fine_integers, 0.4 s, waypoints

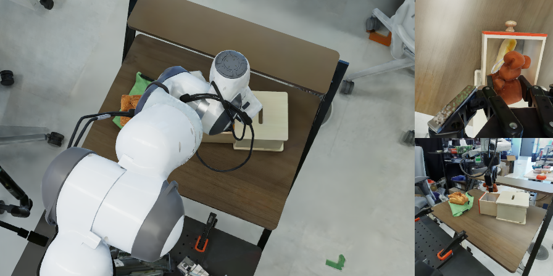R 616 -29 162, 3 3 -100, 90 44 4, 42. Camera 173 -187 1412, 28 13 -95, 43 -90 0
61592,-2944,16210,16508,26627,615,4165

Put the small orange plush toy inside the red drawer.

63544,-2085,14914,17129,26378,188,4075
